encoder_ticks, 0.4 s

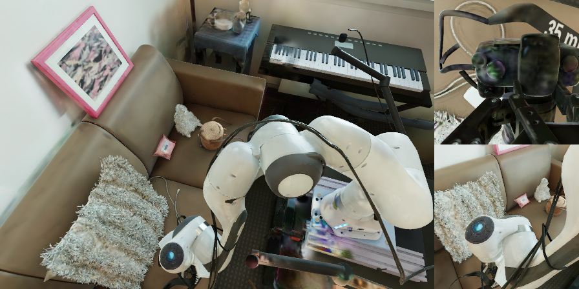R joints 7 61 24 -99 -49 147 49, 518 312 160, 1 -8 -100, -24 97 -8, 40. Camera 376 363 1199, 15 -50 -85, -96 -29 0
2126,2737,2324,916,1487,3717,2610,40

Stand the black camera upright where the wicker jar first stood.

2021,2686,2263,807,1481,3805,2676,1
